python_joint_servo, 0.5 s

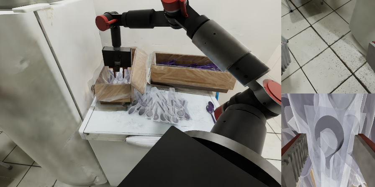R joints 23 78 -47 -39 -45 -80 65, 616 -436 137, 8 -1 -100, 76 65 6, 40. L joints -78 -88 106 -106 16 49 -19, 541 387 -181, 74 0 -68, -3 -100 -3, 70. Torso joints 581. Base. Head -48 40. Camera 82 -43 547, 52 -56 -64, -74 -68 -1
right.servo_j([0.398, 1.360, -0.824, -0.686, -0.790, -1.393, 1.131])
right.gripper.move(0.040)
left.servo_j([-1.365, -1.528, 1.844, -1.853, 0.284, 0.854, -0.329])
left.gripper.move(0.070)
torso.move(0.581)
base.move(0.000, 0.000, 0.000)
head.move(-0.838, 0.698)

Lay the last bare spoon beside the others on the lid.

right.servo_j([0.412, 1.366, -0.820, -0.667, -0.787, -1.420, 1.124])
head.move(-0.836, 0.698)
